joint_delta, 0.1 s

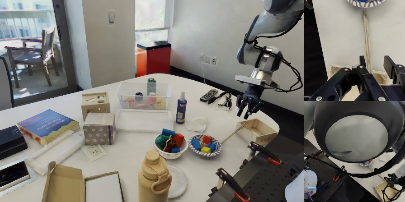R joints -32 49 -22 -101 37 114 28, 369 -365 124, -4 52 -85, 96 -22 -18, 35. Camera 40 528 644, 66 -59 -48, -66 -75 3

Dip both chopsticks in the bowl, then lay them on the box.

R506520517479518544492495
